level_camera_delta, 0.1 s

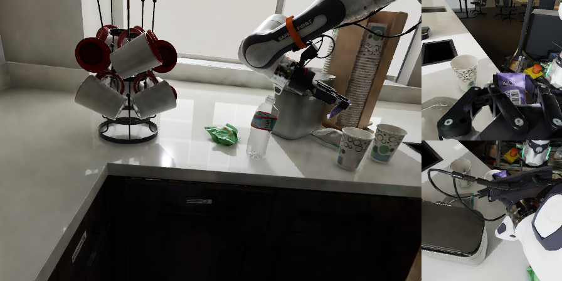R 412 192 776, 88 31 -35, -37 -1 -93, 47. Camera 385, 4 41 91, 99 -11 0

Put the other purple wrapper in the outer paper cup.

R549505479501499501499
